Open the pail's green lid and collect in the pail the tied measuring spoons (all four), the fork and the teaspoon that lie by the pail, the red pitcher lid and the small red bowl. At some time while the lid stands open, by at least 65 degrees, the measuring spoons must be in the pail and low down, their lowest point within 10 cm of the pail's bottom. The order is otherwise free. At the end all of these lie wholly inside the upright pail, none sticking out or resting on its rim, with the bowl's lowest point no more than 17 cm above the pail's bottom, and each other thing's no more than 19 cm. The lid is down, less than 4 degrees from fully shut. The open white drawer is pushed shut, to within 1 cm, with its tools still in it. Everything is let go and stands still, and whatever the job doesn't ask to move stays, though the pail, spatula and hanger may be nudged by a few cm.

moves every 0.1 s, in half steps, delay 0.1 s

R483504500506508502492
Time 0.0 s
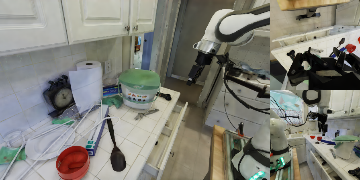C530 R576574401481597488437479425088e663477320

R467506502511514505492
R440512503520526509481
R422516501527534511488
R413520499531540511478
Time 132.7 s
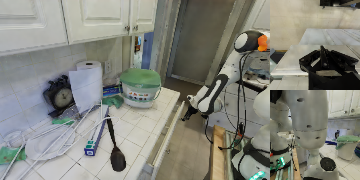C530 R606676448478596514451501413000e644518404

R439506533502504508500
R449506528500504507500
R454506525500504507500
R460506524499504504500
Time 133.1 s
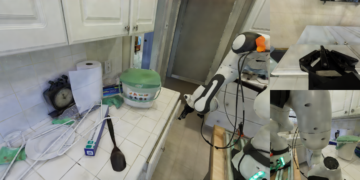C530 R600676451475596515451501413000e642520405

R464506521
R466506518
R467506516
R467506516
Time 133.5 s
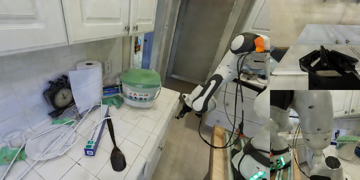C530 R598676453475595516451502413000e641520406

R466506518
R468506515
R472506513
R477506509
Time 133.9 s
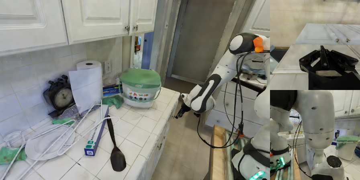C530 R595676454475595516451502413000e639521406

R481506507
R484506506
R485506504
R488504504
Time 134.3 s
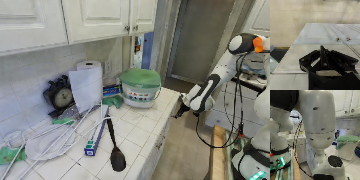C530 R594677455475596516450501413000e639521406

R493504500
hold
hold
hold
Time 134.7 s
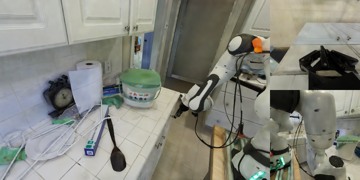C530 R593677456474595515450500414000e639522407

hold
hold
hold
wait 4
R518482491502498501517
